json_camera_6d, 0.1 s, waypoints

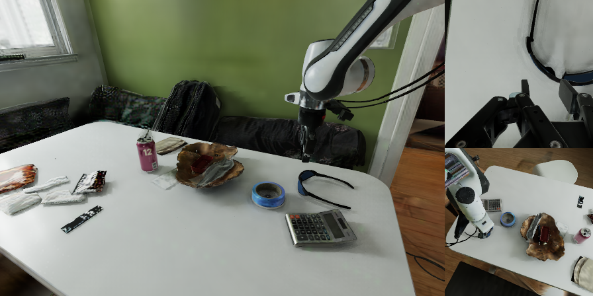R 272 27 756, 1 90 43, -19 43 -88, 41. Camera 453, -2 -90 -44
{"arm": {"position": [0.272, 0.027, 0.756], "rotation": [0.982, 0.070, -0.173, -0.186, 0.429, -0.884], "gripper": 0.041}}

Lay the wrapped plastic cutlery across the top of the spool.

{"arm": {"position": [0.213, 0.025, 0.753], "rotation": [0.996, -0.057, 0.067, 0.085, 0.431, -0.898], "gripper": 0.060}}
